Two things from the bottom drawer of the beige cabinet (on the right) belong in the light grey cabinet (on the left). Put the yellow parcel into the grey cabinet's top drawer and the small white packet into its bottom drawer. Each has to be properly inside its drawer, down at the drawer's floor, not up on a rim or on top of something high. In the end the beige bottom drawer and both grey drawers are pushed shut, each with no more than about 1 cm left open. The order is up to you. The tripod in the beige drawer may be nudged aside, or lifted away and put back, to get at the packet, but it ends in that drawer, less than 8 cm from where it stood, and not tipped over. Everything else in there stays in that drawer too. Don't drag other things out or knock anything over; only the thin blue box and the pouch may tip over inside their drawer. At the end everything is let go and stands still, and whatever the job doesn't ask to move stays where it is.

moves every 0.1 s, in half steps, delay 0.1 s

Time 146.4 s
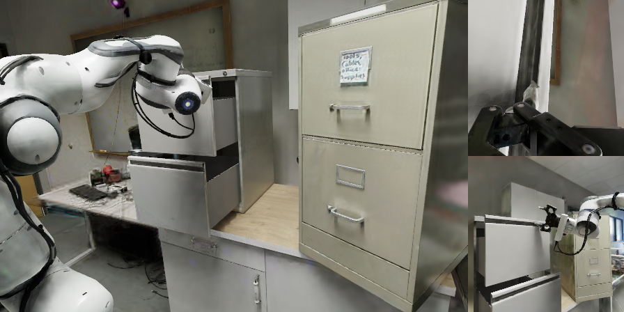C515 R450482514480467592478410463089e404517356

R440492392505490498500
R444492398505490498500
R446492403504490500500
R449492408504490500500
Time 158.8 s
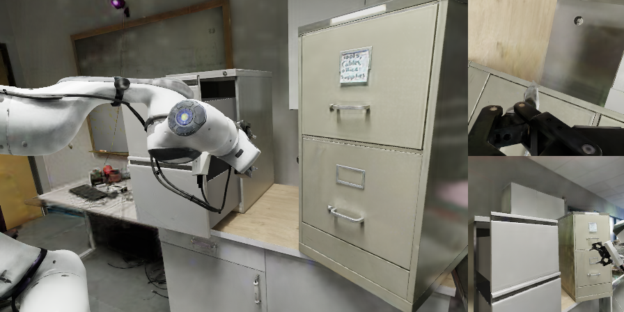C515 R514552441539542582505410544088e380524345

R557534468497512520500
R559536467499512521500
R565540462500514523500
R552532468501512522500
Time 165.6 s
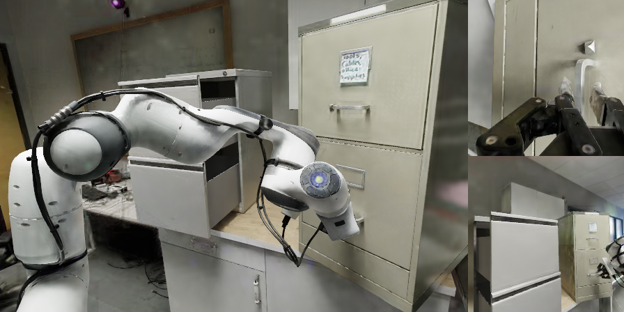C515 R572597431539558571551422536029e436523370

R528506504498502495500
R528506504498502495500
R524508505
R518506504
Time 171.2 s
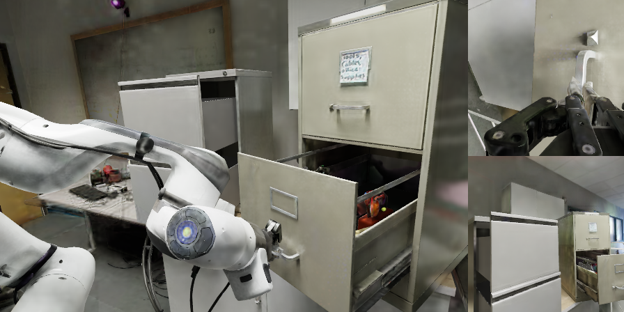C515 R521599392543557569548420536012e382522350

R457490473504498508490
R459490474504498508490
R458490476504498508490
R460490476504498508490
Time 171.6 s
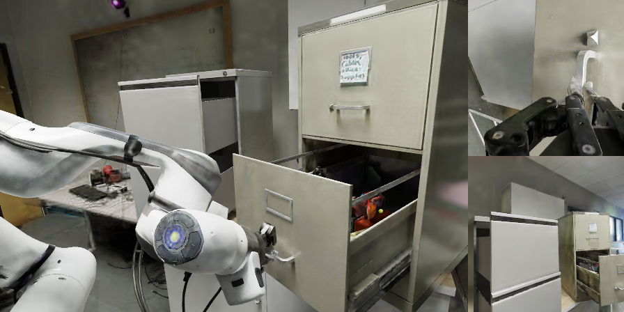C515 R517599390544557569547420536012e378524350

R460490476504498508490
R460490476504498508490
R462490477504498508490
R466490481503498510490
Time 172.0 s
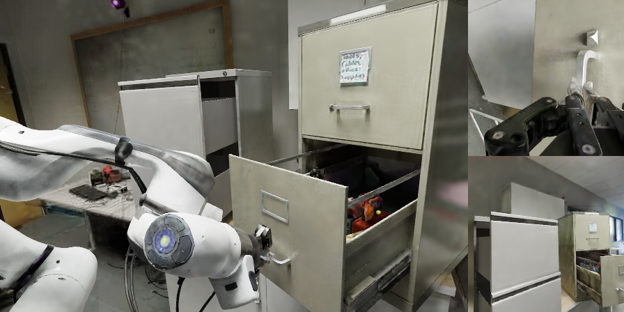C515 R515599388544557569547420536012e375525350

R471490485503498510490
R475490486503498510490
R478490490503498510490
R478490490503498510490
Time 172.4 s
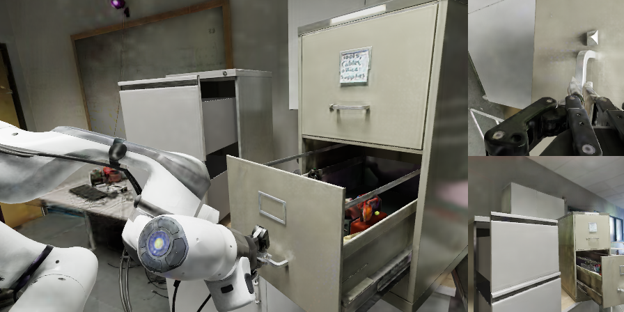C515 R514599387544557569547420536012e373526350

R478490490503498510490
R478490490503498510490
R478490490503498510490
R478490490503498510490
R478490490503498510490
R478490490503498510490
R478490490503498510490
R478490490503498510490
R478490490503498510539
R478490490503498510540
R478490490503498510539
R483498489500500511530
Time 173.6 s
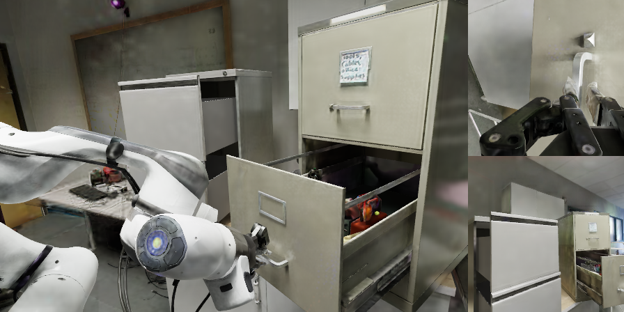C515 R513598387544556570546419536026e372526350

R489508489500500511521
R496514494499500508513
R501516498498500506500
R504512500
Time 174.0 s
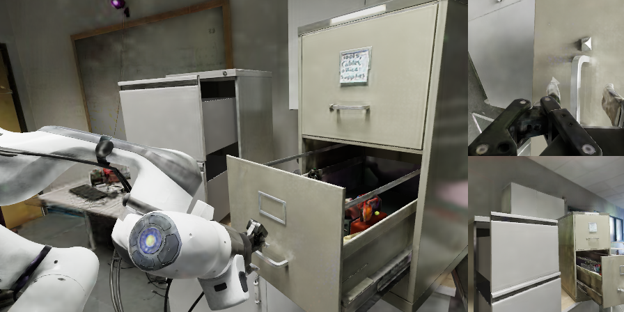C515 R510597386542557571549420535052e369527350

R506510500
R508506501
R508504501
R508500501
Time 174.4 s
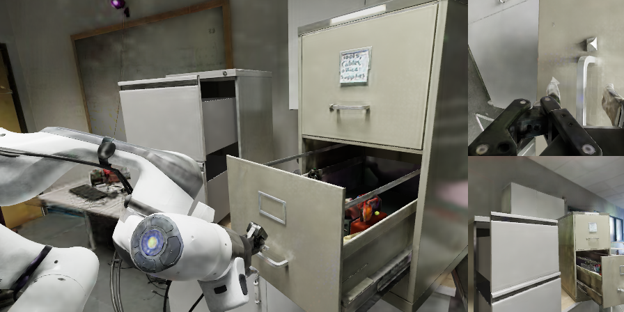C515 R510598386541558571550421536052e370527350

R508496501
R506494500
R500484487
R495474473
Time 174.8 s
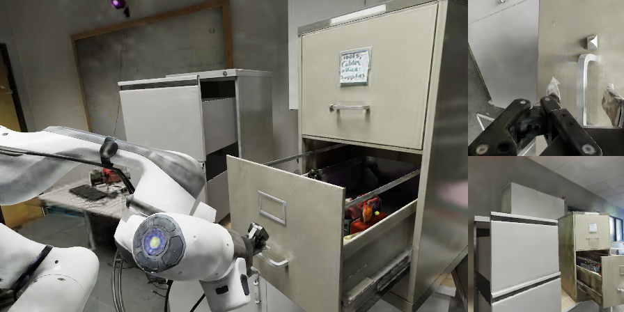C515 R511598386541558570550421536052e370527351

R487446455494496498500
R479420441490492498500
R477384442480484497500
R476360450470478495500
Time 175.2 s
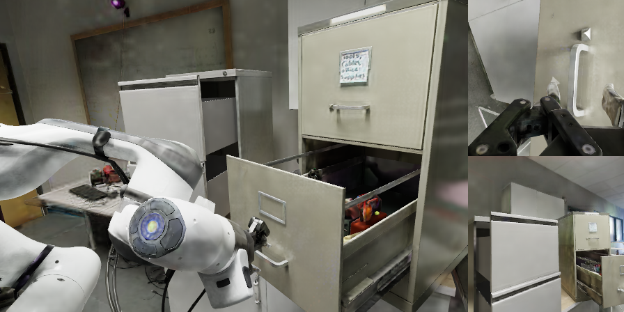C515 R510592380539562568548423542052e369527352

R482352468464472493500
R488356481460470494500
R496368494459466495500
R503378499458466497500
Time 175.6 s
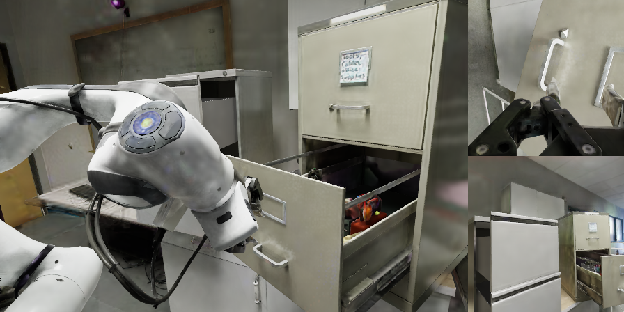C515 R508570374533572561537430562052e368527354

R515388506458464499500
R523394513460462500500
R531402520460458500500
R538406523460456498500
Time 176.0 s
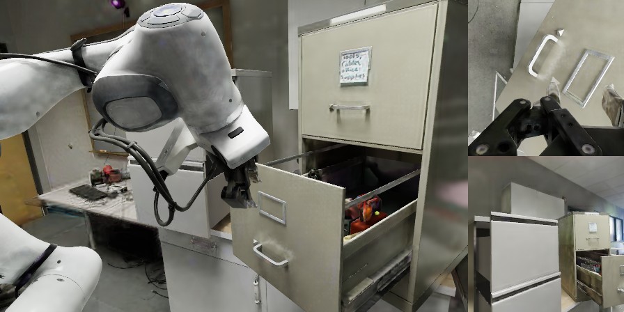C515 R508553375525583549524445580052e375524355

R546416526460454498500
R549424529462452499500
R555436535461450501500
R560444539463450501500
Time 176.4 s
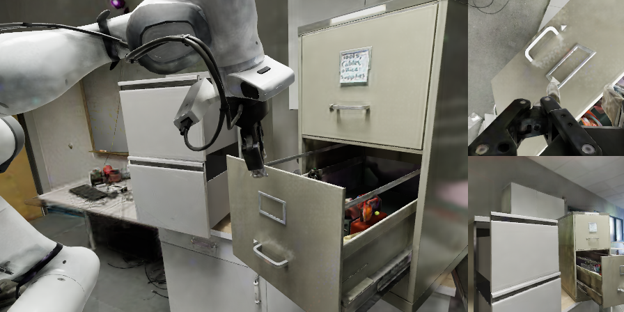C515 R513542379518592536507463593052e389520356

R569458545465448502500
R572468546465448502500
R577482550467446503500
R579490553469446503500
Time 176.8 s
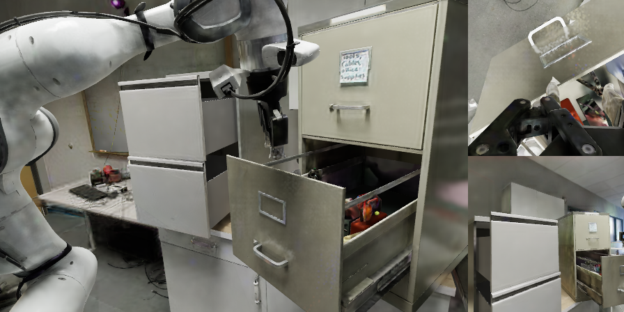C515 R521537386510597522485480597052e406517360

R577500552473448505500
R570502547475452504500
R560502539480458503500
R540496525487468501500
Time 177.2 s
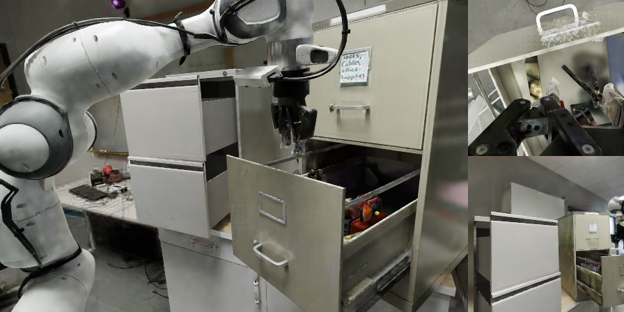C515 R532540394504600509464493593052e423519365

R529492519491472501500
R522492517493476502500
R519492518493476502500
R517494517494478500500
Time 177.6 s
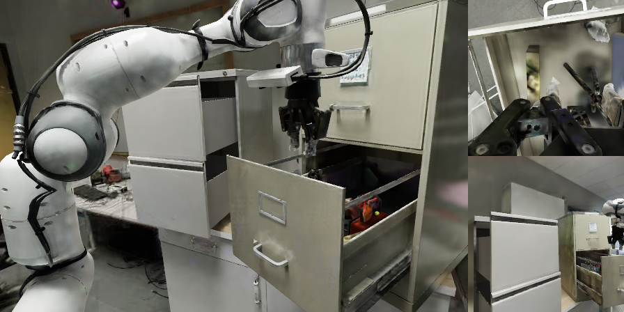C515 R537541397501600504455497589052e433521368

R517494517494480500500
R513494516494480500500
R512494515494482500500
R512494515494482500500
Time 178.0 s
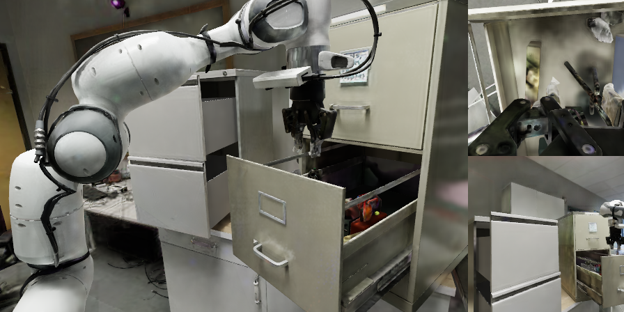C515 R540543399501600502449499586052e437523370

R508494514496484500500
R505492510498486499500
R500490506498488499500
R497488503498490499500
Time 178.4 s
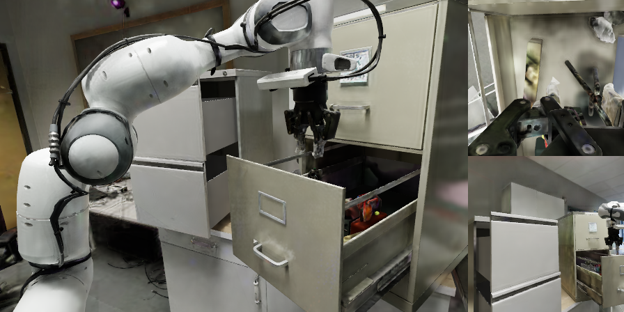C515 R542543400500600500446500584052e440525371

R495486502498490499500
R494486504499490497500
R496488505501492498500
R497494503
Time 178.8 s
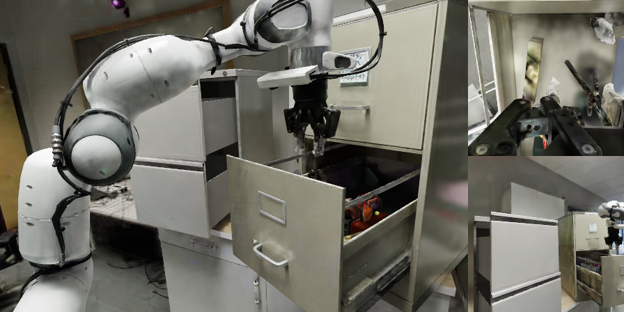C515 R542542400500600499444501583052e441525372

hold
hold
hold
hold
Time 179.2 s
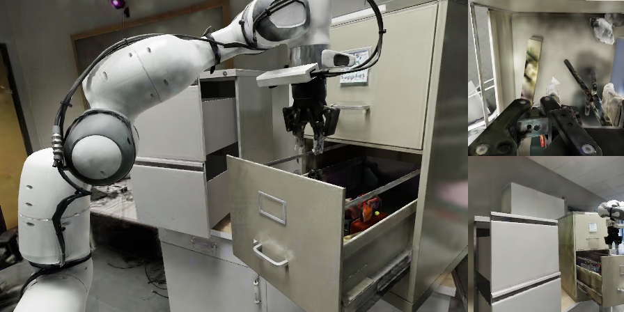C515 R542542401501600499442501582052e441525372

R513528499496504499494
R529554498491506497494
R543578499487510495495
R539568504489510494500
R541574505490512492500
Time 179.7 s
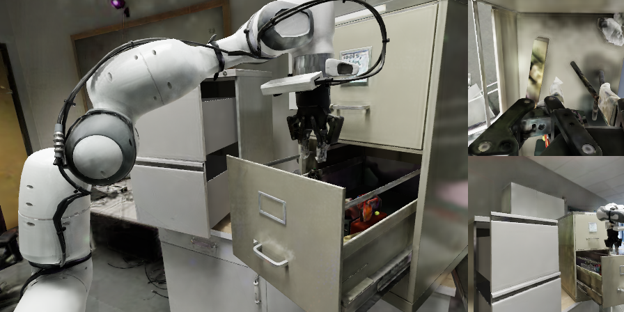C515 R545548400501600495443505582046e441525372

R542576503491514490500
R545582500489514489500
R535566498491514490500
R536570496491514490500
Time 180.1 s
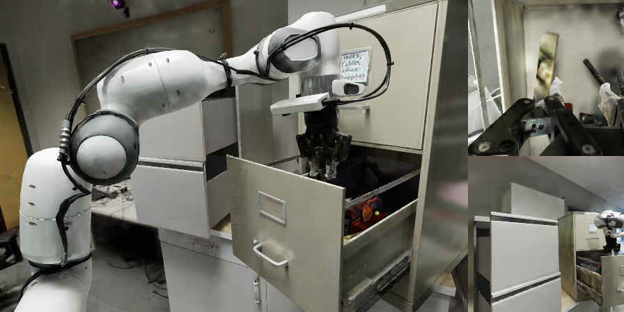C515 R550558400503599489445511583046e442525373

R540574496491514490500
R545584493491514490500
R536568496493512491500
R536574494495512492500
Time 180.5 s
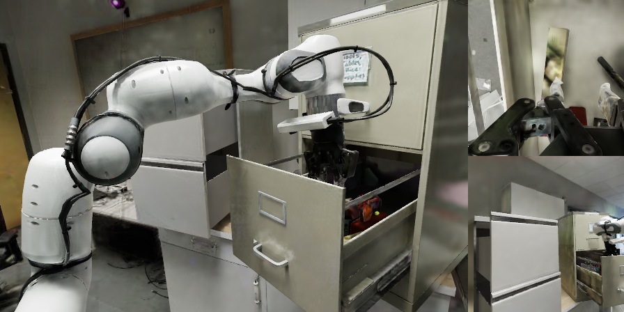C515 R556568399504599483449516584046e442526374

R538576491495512490500
R541584488495512490500
R531566490496510492500
R530570488496510492500
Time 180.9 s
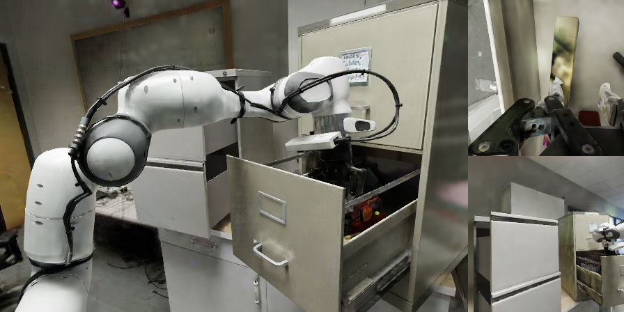C515 R561579398506598480451520585046e444527374

R531570486499510491500
R528564487499510491500
R522562487500510494500
R516556491500508494500
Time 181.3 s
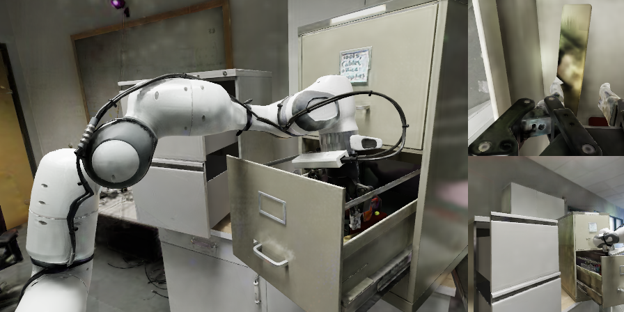C515 R564589396506597478452522585046e446528375

R513546494500508494500
R510540497501508492500
R507534498503508493500
R504530500503508493500
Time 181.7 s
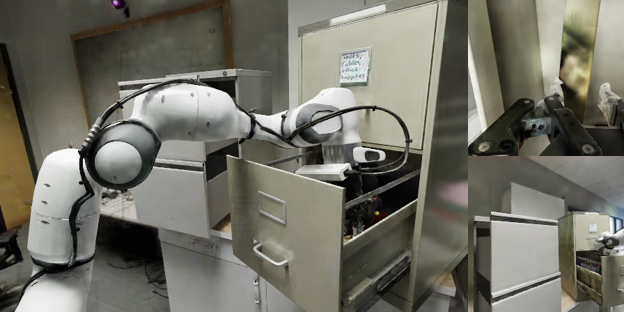C515 R566595395506597478453522585046e447529375

R503522499502508494500
R503526499502506494500
R502530501502506494500
R500534500502506494500
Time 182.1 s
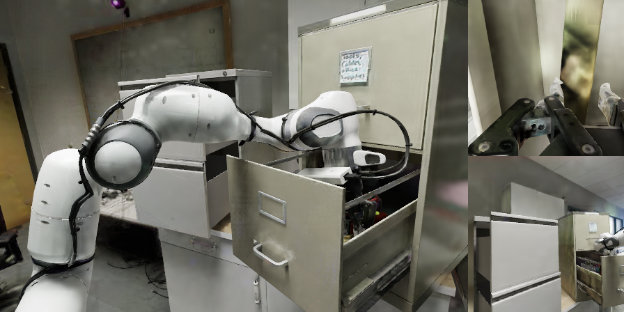C515 R566597395506597478453523585046e447529375

R500532500502508494500
R501524503502508494500
R501518503502508494500
R500512504502508494500
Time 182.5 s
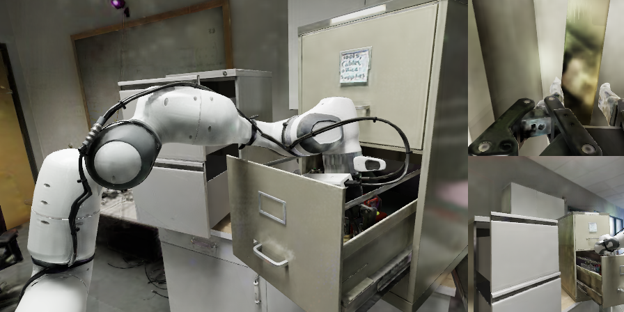C515 R566600394506597478453523585046e447529375

R500512504502506494500
R500510504502506494500
R501510503502506494500
R499508504502506494500
R497504503
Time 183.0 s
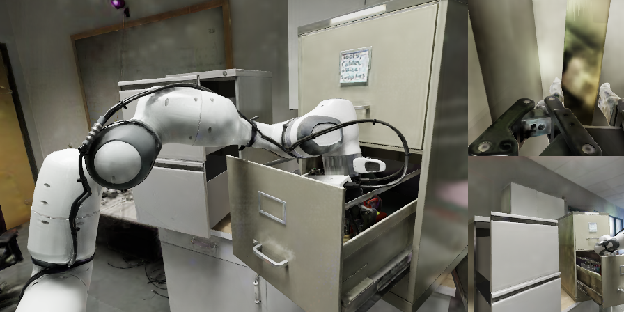C515 R567601394507597478454523586046e447529375

R496500500
R494496500
R494494498
R494496498
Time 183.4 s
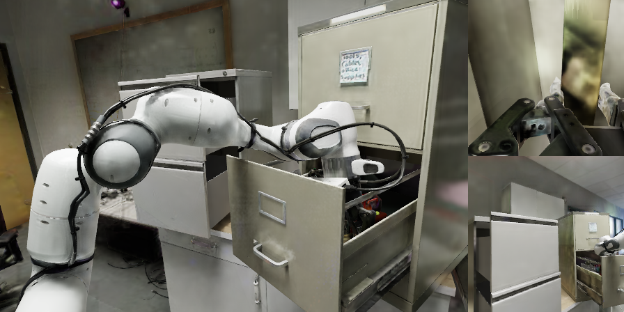C515 R567602395508597478456523587046e447528375

R498496499
hold
hold
hold
